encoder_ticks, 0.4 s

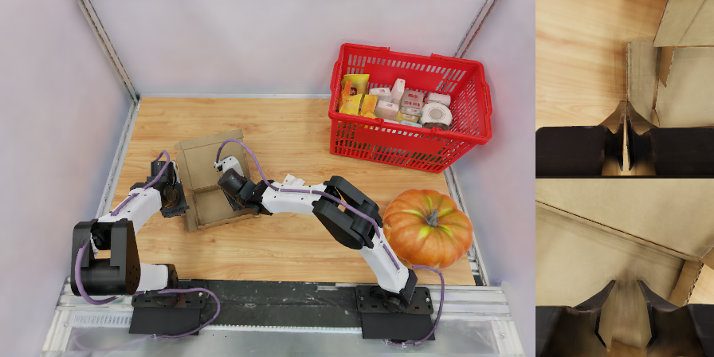R joints 61 128 88 -8 18 19, 302 143 20, 57 39 -72, 57 -82 0, 26. L joints 2 77 35 -25 -2 -14, 247 310 30, 38 4 -92, 27 -96 7, 1. Camera -164 17 952, 50 3 -87, 3 -100 -2
2737,3509,3045,1956,2248,2269,26,2075,2925,2448,1763,2030,1892,1

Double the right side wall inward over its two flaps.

2737,3521,3045,1942,2243,2273,27,2072,2925,2450,1763,2035,1887,0
